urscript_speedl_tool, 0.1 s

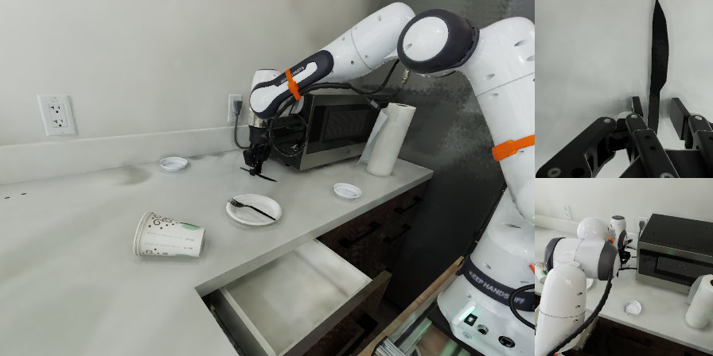R 0 383 871, -1 100 -1, -58 -1 -82, 32. Camera 396, 5 42 90, 99 -11 0

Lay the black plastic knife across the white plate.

speedl(in_tool([0.000, 0.000, 0.000, 0.00, 0.00, 0.00]), a=5)
rq_move(255)
